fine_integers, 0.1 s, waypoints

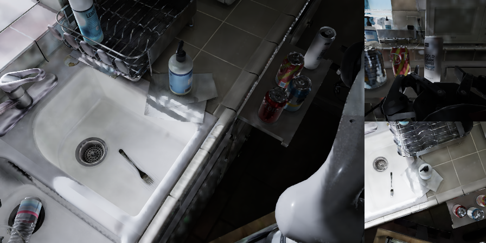R 458 -424 -21, 83 55 4, 55 -83 -1, 87. Camera 17 319 754, 46 -19 -87, -39 -92 0
45820,-42371,-2091,-18459,-5485,-19164,8720

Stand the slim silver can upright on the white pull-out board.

45020,-43105,1340,-18281,-5717,-19028,8720
